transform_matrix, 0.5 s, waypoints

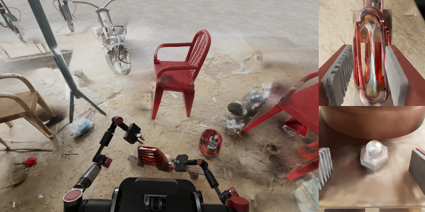R 429 -116 133, 18 72 -67, 97 -25 -1, 61. L 504 141 395, -16 -65 -75, -97 25 -1, 25. Camera -93 -9 1487, 67 2 -74, 3 -100 1
right matrix: 0.178 0.967 0.182 0.429 0.644 -0.255 0.721 -0.116 0.744 -0.011 -0.668 0.133; gripper: 0.061
left matrix: -0.192 -0.967 -0.164 0.504 -0.720 0.253 -0.646 0.141 0.667 -0.006 -0.745 0.395; gripper: 0.025

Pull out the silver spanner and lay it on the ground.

right matrix: 0.175 0.968 0.180 0.431 0.646 -0.250 0.721 -0.115 0.743 -0.010 -0.669 0.131; gripper: 0.060
left matrix: -0.193 -0.967 -0.164 0.504 -0.720 0.253 -0.646 0.141 0.666 -0.007 -0.746 0.395; gripper: 0.024
